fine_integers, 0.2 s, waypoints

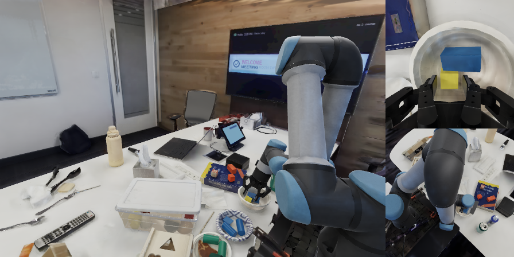R 362 -216 54, 22 17 -96, -95 -20 -25, 41. Camera 91 546 662, 62 -71 -34, -75 -66 3
36244,-21571,5414,-22475,17851,-936,4082

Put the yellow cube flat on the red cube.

36505,-21423,4695,-22487,17831,-937,4096
